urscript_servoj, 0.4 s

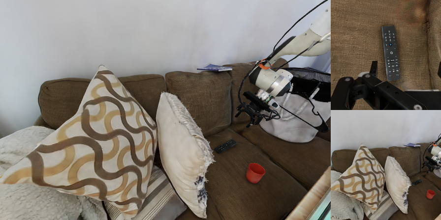R joints -18 41 -1 -119 55 148 24, 524 -134 223, 15 39 -91, 99 -10 12, 88. Camera 138 671 791, 69 -45 -56, -51 -86 6
servoj([-0.3225, 0.7172, -0.0191, -2.0705, 0.9587, 2.5875, 0.4200])
rq_move(1)

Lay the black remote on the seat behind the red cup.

halt
